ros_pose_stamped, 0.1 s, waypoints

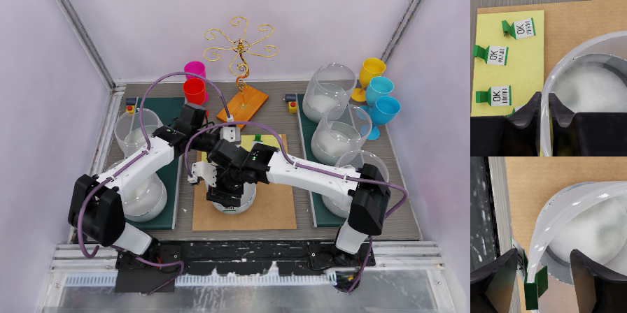R 151 55 150, -2 51 -86, 100 -2 -3, 55. L 282 32 177, 9 -84 -54, -99 -2 -13, 7. Camera -169 8 955, 49 2 -87, -1 -100 -2
right_pose: {position: {x: 0.1508, y: 0.0554, z: 0.1497}, orientation: {x: -0.690, y: -0.673, z: -0.179, w: 0.198}}
right_gripper: {position: 0.0554}
left_pose: {position: {x: 0.2822, y: 0.0321, z: 0.1765}, orientation: {x: 0.605, y: -0.637, z: 0.380, w: 0.291}}
left_gripper: {position: 0.0070}

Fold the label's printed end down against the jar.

right_pose: {position: {x: 0.1527, y: 0.0509, z: 0.1493}, orientation: {x: -0.695, y: -0.670, z: -0.178, w: 0.189}}
right_gripper: {position: 0.0540}
left_pose: {position: {x: 0.2830, y: 0.0328, z: 0.1765}, orientation: {x: 0.605, y: -0.636, z: 0.382, w: 0.288}}
left_gripper: {position: 0.0000}
